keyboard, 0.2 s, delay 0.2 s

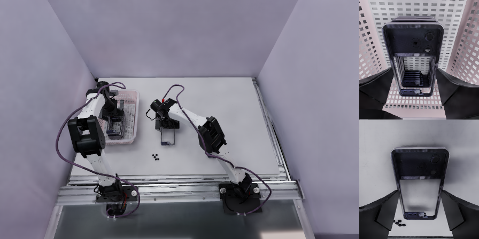R -63 924 500, -1 97 26, 100 1 2, 80. L -368 876 544, -2 97 25, 100 0 8, 80. Camera 961, 0 85 52, 100 -1 0

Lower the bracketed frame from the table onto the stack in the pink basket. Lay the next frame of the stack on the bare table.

R> x14 L> d1 x14
